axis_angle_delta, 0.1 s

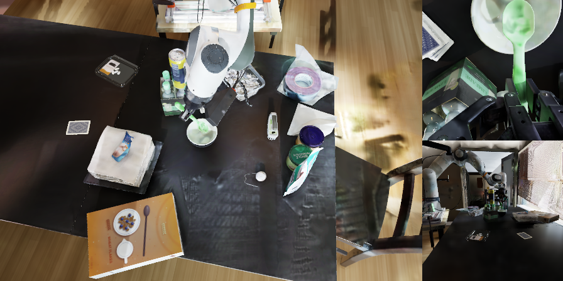R 665 -119 147, -16 -27 -95, 87 -49 -1, 17. Camera 1186 -33 950, -46 0 -89, -1 100 0

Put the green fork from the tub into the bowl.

position: 0.1 0.2 -3.2; rotation: -0.02 -0.98 0.18 0.6; gripper: 0.0
